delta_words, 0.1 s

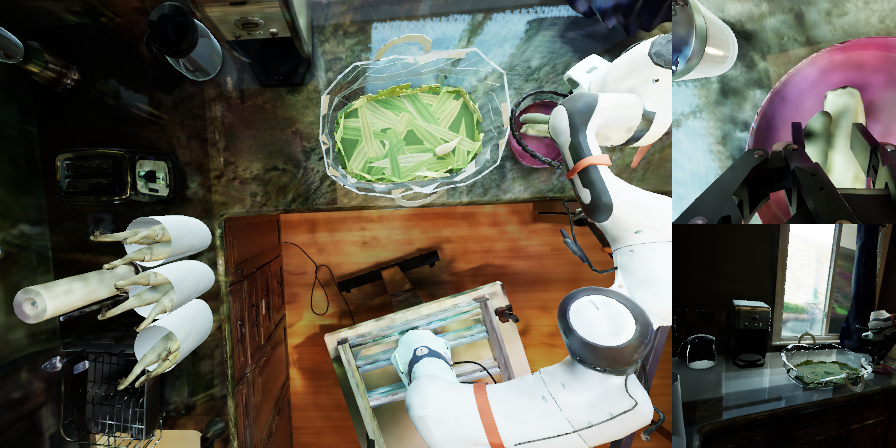R 571 845 240, 15 99 -4, -16 -2 -99, 38. Camera 1066, -7 100 -6, 100 7 0

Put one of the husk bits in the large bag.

R right 5 down 8 away 9 tipaway 1 tipright 1 open 1
